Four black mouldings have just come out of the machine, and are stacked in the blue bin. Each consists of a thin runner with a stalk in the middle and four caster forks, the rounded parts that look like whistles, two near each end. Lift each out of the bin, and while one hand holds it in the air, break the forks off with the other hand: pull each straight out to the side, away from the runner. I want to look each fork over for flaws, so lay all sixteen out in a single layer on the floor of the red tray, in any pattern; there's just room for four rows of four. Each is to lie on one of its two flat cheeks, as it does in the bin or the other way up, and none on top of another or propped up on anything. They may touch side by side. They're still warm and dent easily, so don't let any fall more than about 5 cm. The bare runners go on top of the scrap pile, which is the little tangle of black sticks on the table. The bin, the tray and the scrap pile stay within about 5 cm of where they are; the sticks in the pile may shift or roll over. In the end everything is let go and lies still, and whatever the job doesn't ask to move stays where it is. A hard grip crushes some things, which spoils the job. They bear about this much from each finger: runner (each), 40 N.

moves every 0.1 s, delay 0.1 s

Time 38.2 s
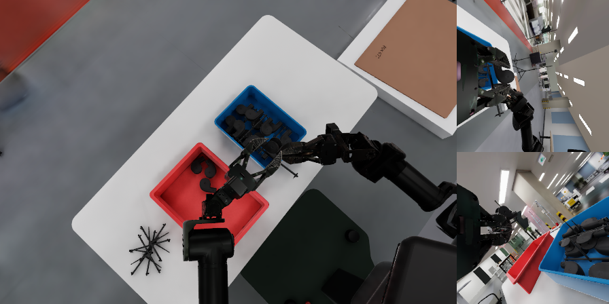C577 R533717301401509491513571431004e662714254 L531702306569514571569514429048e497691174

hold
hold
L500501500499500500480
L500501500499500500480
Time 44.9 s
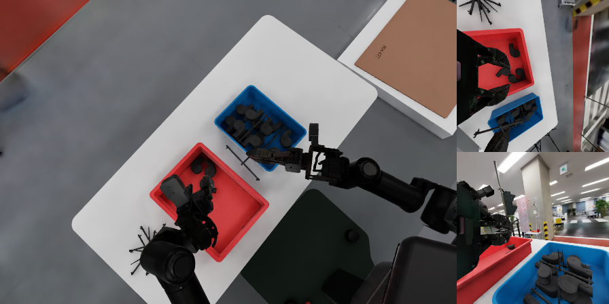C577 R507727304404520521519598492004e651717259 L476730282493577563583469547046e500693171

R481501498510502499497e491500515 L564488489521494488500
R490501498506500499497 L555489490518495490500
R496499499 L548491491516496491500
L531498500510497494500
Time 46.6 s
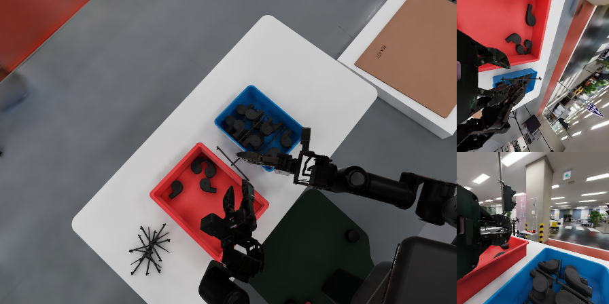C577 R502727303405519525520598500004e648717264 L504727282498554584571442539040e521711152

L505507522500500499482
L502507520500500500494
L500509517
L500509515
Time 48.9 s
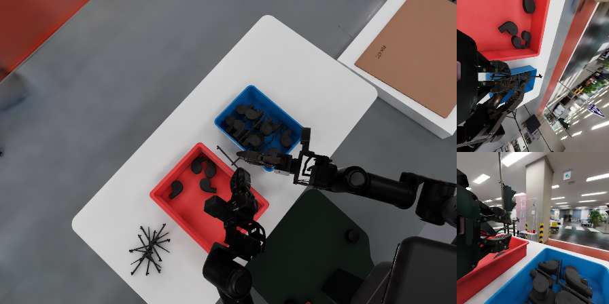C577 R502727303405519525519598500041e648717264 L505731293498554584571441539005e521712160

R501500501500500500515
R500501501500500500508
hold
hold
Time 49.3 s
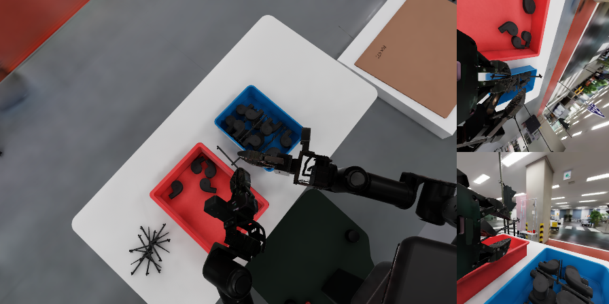C577 R502727303405519524520598500056e649717264 L505731292498554584571441539005e521712160

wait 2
R513497498
R526495494501500500500
R526498503510494497500 L491502492
R520502514519488494500 L483503485
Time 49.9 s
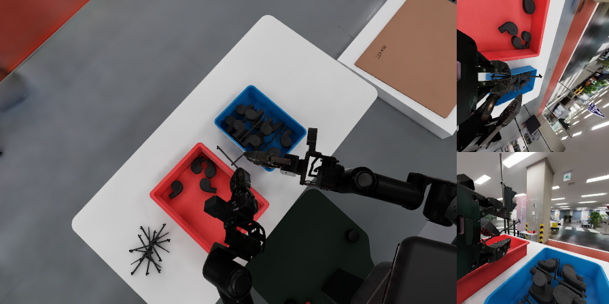C577 R509726301404519521520598506056e655714268 L504731292498553585571441539005e521712159

R516501525523486493500 L470505474498496498496
R512501526524486493500 L464505468497492496496
R511501527524486493500 L454504462494484494496
R510501526524485493500 L450501459492479491496
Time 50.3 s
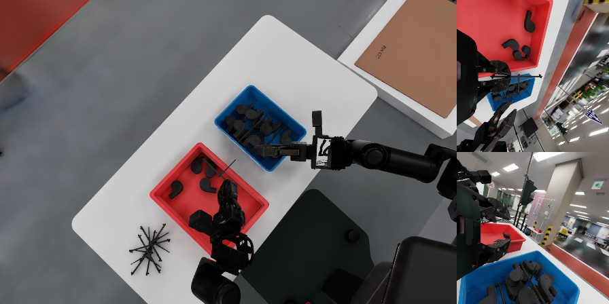C577 R515726310403523507524588542056e661704284 L490733279491558581562440550005e519710152

R510501527524486493500 L449498459493477490496
R510501527524486493500 L448498459493477490496
R510501525523485493500 L449500459492477490496
R510501526523486493500 L448499458492476490496
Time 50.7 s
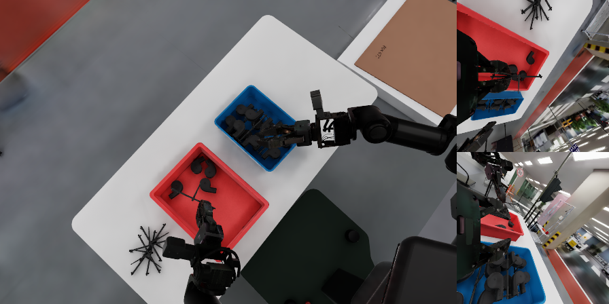C577 R519727319405532495518565574056e661693299 L469733261475570567532441574005e519709149

R509500526523486494500 L449498459493477490496
R509501524523485494500 L449497460493477490496
R509501525523486493500 L448499459493477490496
R509500524523486493500 L449500460493478491496
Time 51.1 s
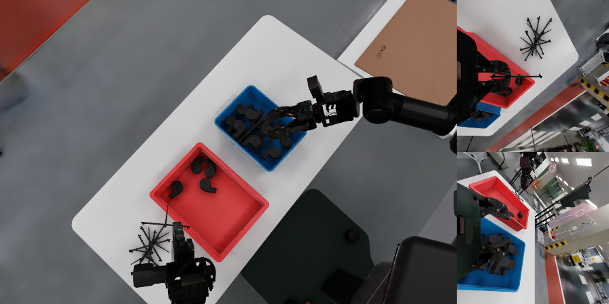C577 R523729329411543487504535594056e659683308 L449733244467581549497448585005e516707149

R509500523523485494500 L457519466495483493496e484486491
R509502524523485494500 L466535474497488495496e489488484
R504518518518489495500 L482547479497495497496
R499534512512493497500 L491547487
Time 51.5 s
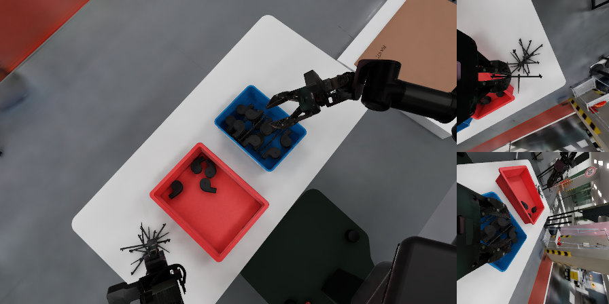C577 R527731339418555486486503599056e656679312 L434743233465585539478452585005e512704147

R496537501504496498500 L497540491
R496529497 L500533494
R496514498 L501526498
R498506498 L503524498
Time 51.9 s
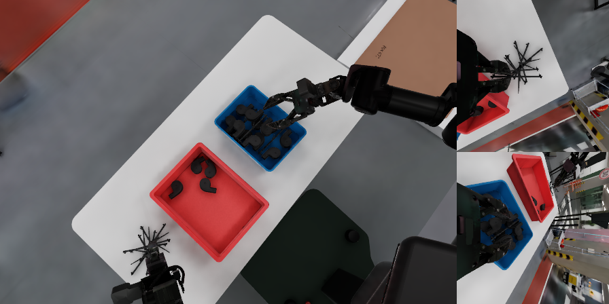C577 R526743340419557486483500598056e652682311 L432756230465585538478453585005e513704145

R499501498 L503515499
R499500498 L503507499
R499500498 L501502500
R499500498 L501502500
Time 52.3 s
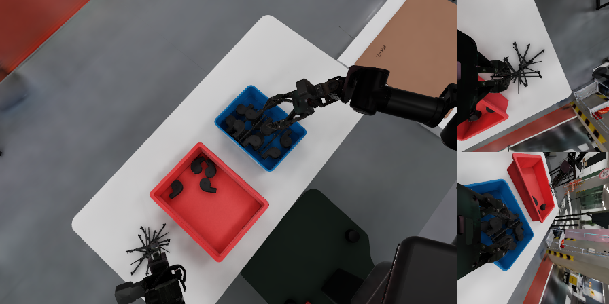C577 R526743340419557486483500598056e652682311 L433759230465586538478453585005e514705146

R499500498 L501502500
L501502501
hold
hold
hold
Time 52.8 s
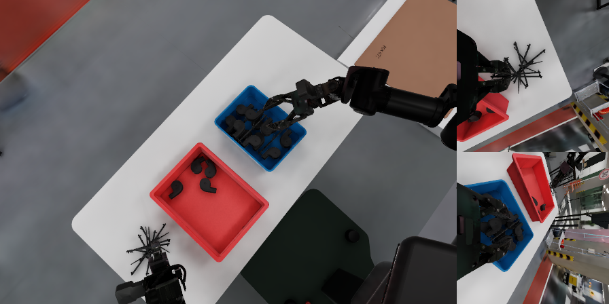C577 R526743339419557485482500598056e651683311 L433760230466586538478453586005e514705146

hold
R492510498500500500468 L500500500500500500516
R485520496500499501468 L500500500500500500516
R480524494499499501475 L500500500500499500513
R480523496499500500491 L500500500500500500505
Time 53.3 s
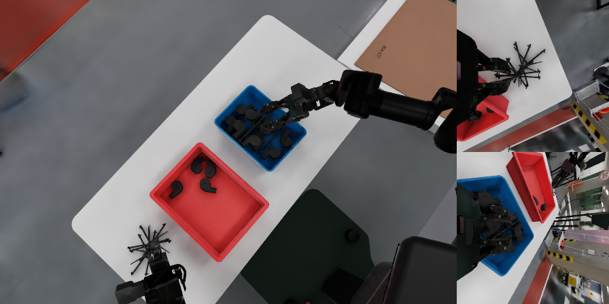C577 R521749338419557485481500598026e647687310 L433760230465586538477453585018e514705145

R481518496 L503488497
R483516497 L505478494
R490509499 L505466494
R497502500 L506462495
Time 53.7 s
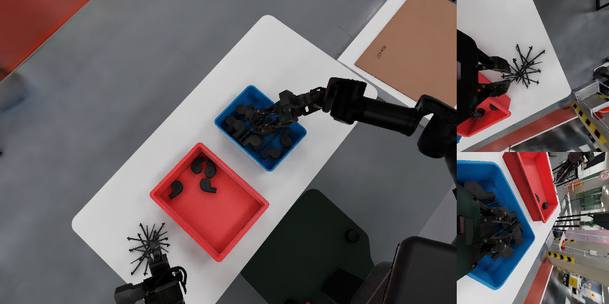C577 R514756336419556484481501598025e640691308 L436752229466586538478454586019e514704144

R500499502 L505456498
R500499502 L505454500
R500499502 L503462501
L501471501e488485488
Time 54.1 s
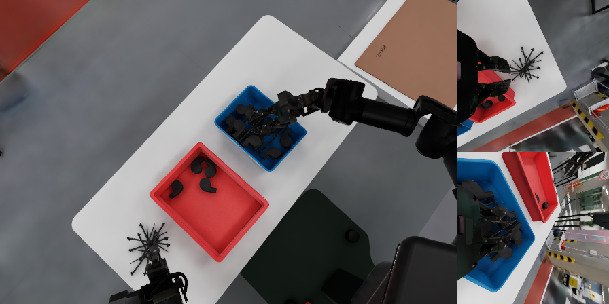C577 R514756336419556484482501598025e639691308 L438736228466586538478454586019e512702142

L501485500e490486488
L500495499
L502501501
hold
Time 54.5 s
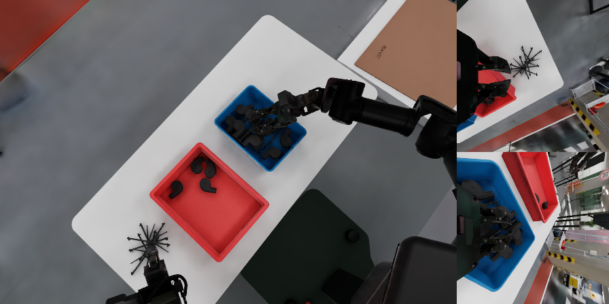C577 R514756336419556484482501598025e639691308 L438732228466586538478453586019e510700140

hold
R500500500500500500476 L500500500500499500535
R500500500500500500476 L500500500500499500535
R500500500500500500484 L501500500499500500526
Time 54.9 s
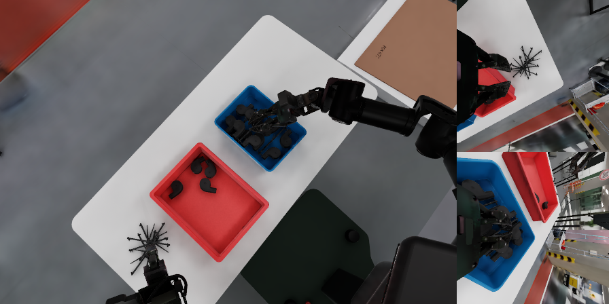C577 R514756336419556484481501598004e639691308 L438732228465586538477453585045e510700140

L500501500499500500510
hold
hold
hold
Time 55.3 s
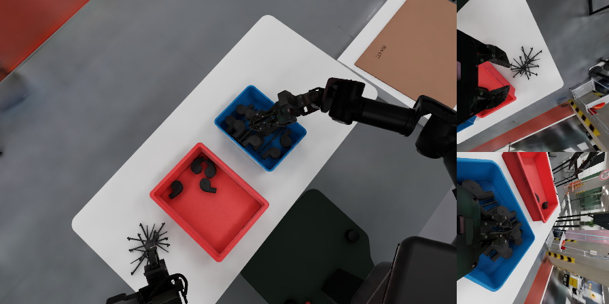C577 R514756336419556484481501598004e640691309 L438732228465586537478454586054e510699140

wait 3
R500490500
R500480500
R500464502 Le494490490
R500455502 Le493487487
R499445502500500501497 L509497504502505502500
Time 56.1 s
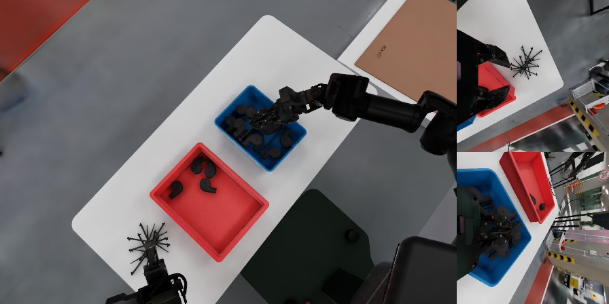C577 R515744336419557484482502598004e642687311 L438732228465586537477454586054e510698137

R499439500498500501497 L517495511505509503500
R503452493486506500497 L526494514508514504500
R507468486473511500497 L532492518510518506500e505489474
R511486483468512499497 L537492520510520507500e506488475
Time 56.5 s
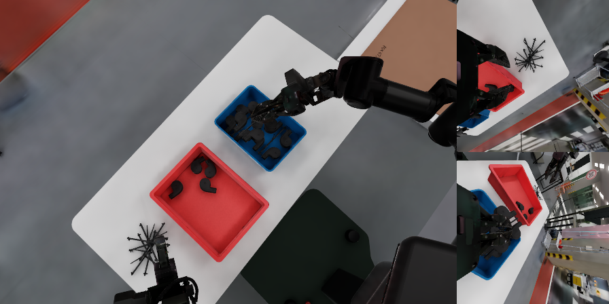C577 R516725332418553478489524596004e645683313 L447729235468578554498443582054e512697132

R511494484468513499497e504517488 L541492522510521507500
R511498483467513499497e504522485 L542492523511522507500
R510498481466513500497 L541491523511522507500
R511499483467513499497 L541491522511522506500
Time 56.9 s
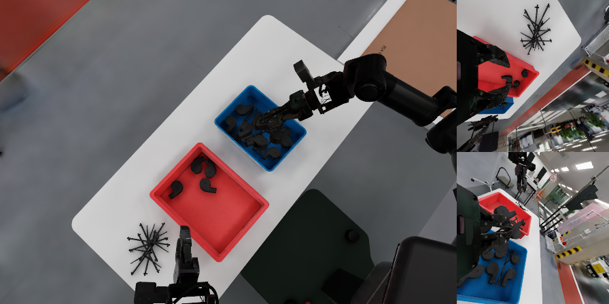C577 R520722325414541471506567574004e647689308 L464725246480564574530432567054e514695127

R512499481467513498497 L542490523511522506500
R512499481466513499497 L542491524511522507500
R512500481466513499497 L543490525512522507500
R512502481466513498497 L544488525512522506500
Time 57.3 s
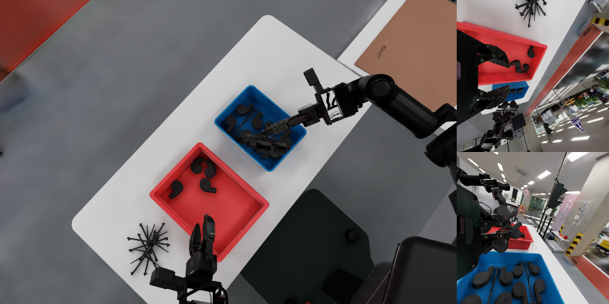C577 R524720317408527471518593531004e652697300 L481721256500550587556428541054e514696128

R512501479466512499497 L544487525512522506500
R513502478466512499497 L543487526512523507500
R513502477466512498497 L544488525512523507500
R513501476467512498497 L545489527511522506500
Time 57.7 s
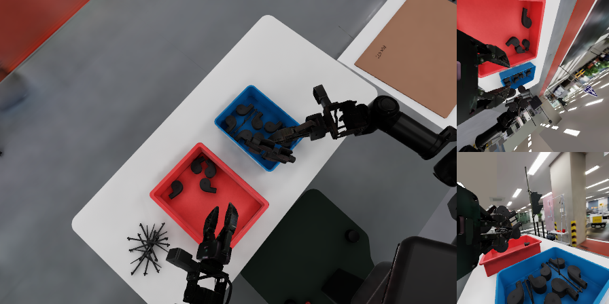C577 R528718310404516478520596479004e660703286 L498716267524536590573432508054e512699136

R512500476468511499497 L547490530511522506500
R511500479473509500497 L540496533508516504500
R509500482477508499497 L532503534504509501500
R506499486483506499497 L523505527502505500500
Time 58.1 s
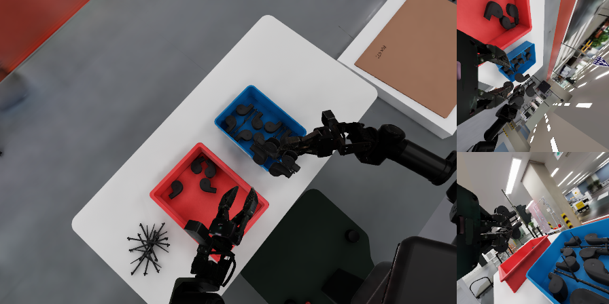C577 R532718304401510488516578440004e668707271 L512716281541529587577437485054e509701147

R505498488488504500497e503507471 L516504519
R503498494494502500497e499506480 L508502508
R501497498 L505501500
L501500498
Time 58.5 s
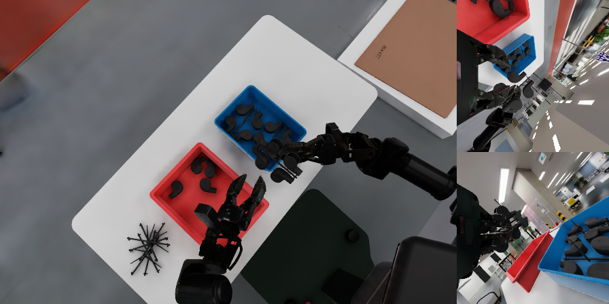C577 R533717301401510491513572432004e669709263 L516717286542529586576438484054e509703153

L502500497
L502500497
L502499497
L502500498
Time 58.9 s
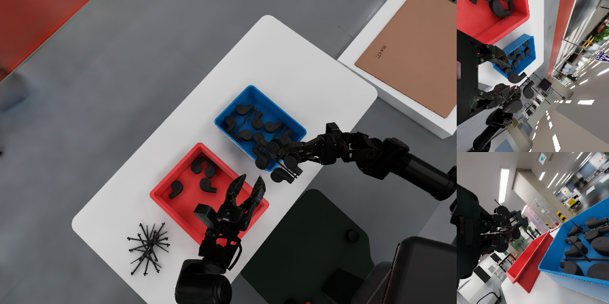C577 R533717301401510491513572432004e669709263 L516717286542528586576437483054e509703153

Le503502500
hold
hold
hold
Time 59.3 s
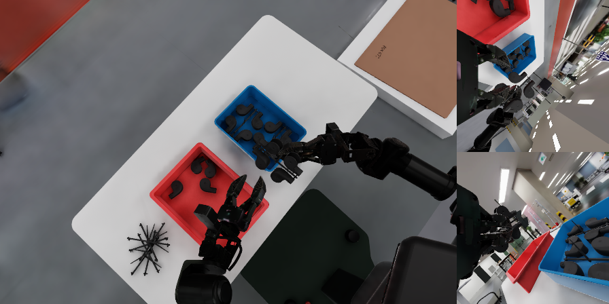C577 R533717301401510490513572432004e669709263 L516717286543528586576437483054e510704153

hold
L505502508
L509504516500499500500
L512505518
L511505518
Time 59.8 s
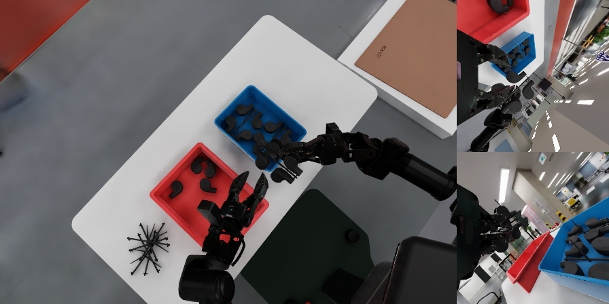C577 R533717301401510490513572432004e669709263 L519718290542528586576437483054e511705156

L508504516
L507504515
L505504514
L506505513
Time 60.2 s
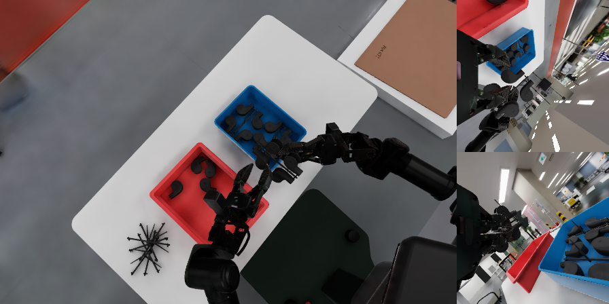C577 R533717301401510490513572432004e669709263 L522720296542528586576437483054e512707161

L503503508
L501501503
hold
hold
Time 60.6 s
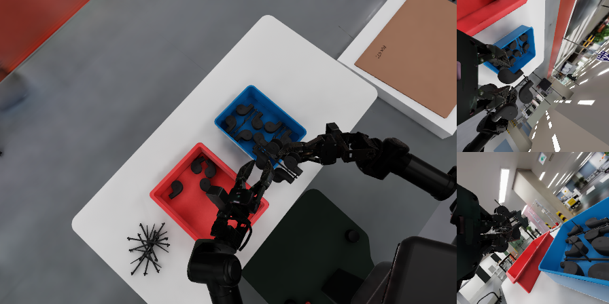C577 R533717301401510490513572432004e669709263 L523720298542528586576437483054e513707163

hold
L500501500500499501478
L500500500500499501478
L501499500500500500484
L500500500500500500489
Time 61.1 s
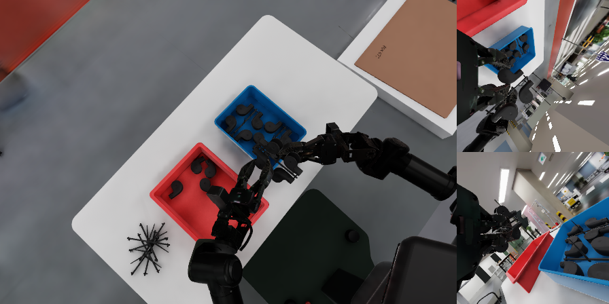C577 R533717301401510491513572432004e669709263 L523720298541528587577438484044e513707163

L500500500500500500489
L500500500500500500489
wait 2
L496508497
L493515493
L489522491
L487523490497498501490
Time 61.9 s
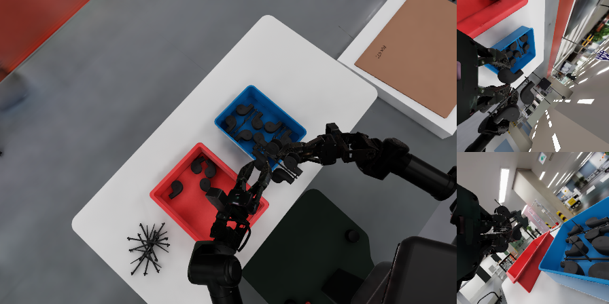C577 R533717300401510490514572432004e669709263 L520724296541528587577438483044e512707162

L483516492493497503490
L475511494488495506490
L462505495484492509490
L454503495481491511490
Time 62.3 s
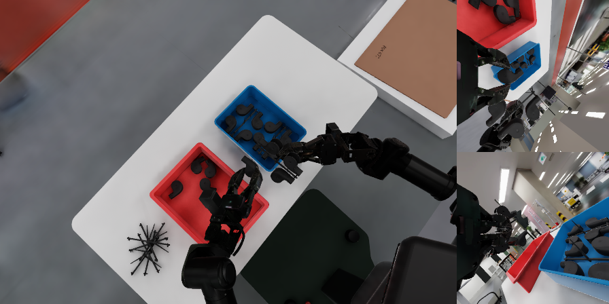C577 R533717301401510490514572432004e669709263 L511732293532546583582443500044e509704164

L450501495479490512490
L447501496479489512490
L447501496479489512490
L447502495478489511490
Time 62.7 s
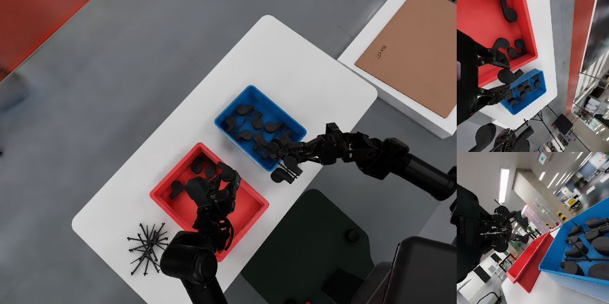C577 R533717301401510490513572432004e669709263 L489735289508575565588464531044e503696178

L449502496478489511490e480459541
L448503495477489511490e480452538
L450522494478491511490
L458536499482493509490
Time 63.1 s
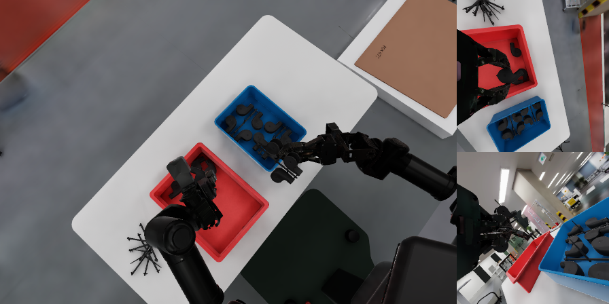C577 R533717301401509490513572432004e669709263 L468739287487591538585490552044e498683194

L474547502490496505490
L488549505497499501490
L494545500e503498506
L498535498e503499505
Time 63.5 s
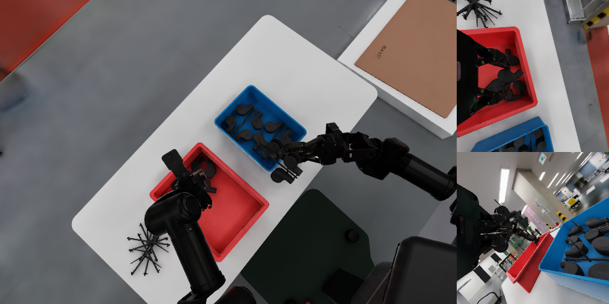C577 R533717301401509490513572432004e669709263 L462758289483594531583497555044e499677202

L496525496
L498521497
L500518499
L501519498
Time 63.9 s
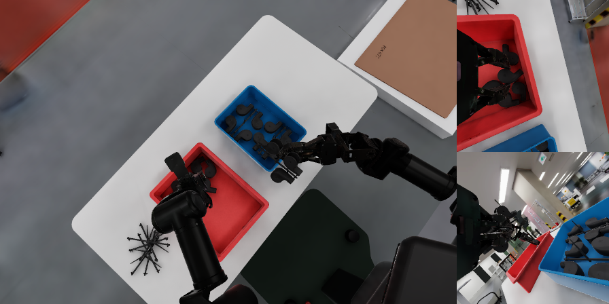C577 R533717301401509490513572432004e669709263 L460767289482594530584498555044e500678203

L500512498
L501505498
hold
hold
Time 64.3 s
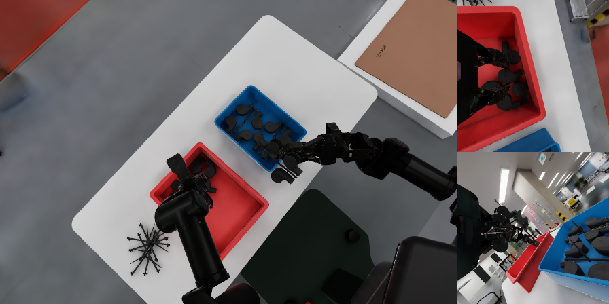C577 R533717301401509490513572432004e669709263 L461770288482594530583498555044e501678204

L500500500499500501514
L500500500499500501507
hold
hold
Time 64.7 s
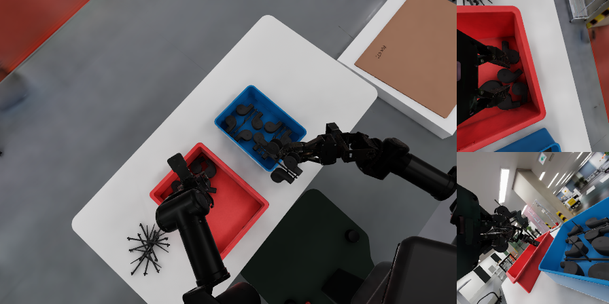C577 R533717301401509490513572432004e669709263 L461770289482594529584499555051e502678204

hold
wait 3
L499492500
L500483500
L500474502
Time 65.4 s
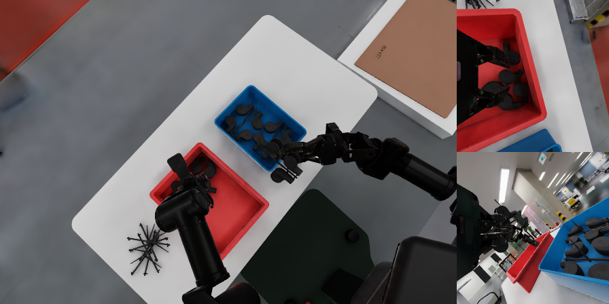C577 R533717301401509490513572432004e669709263 L461767288481594528583500555051e501678204

L500472503
L502463501
L504454498
L510444497505503499500
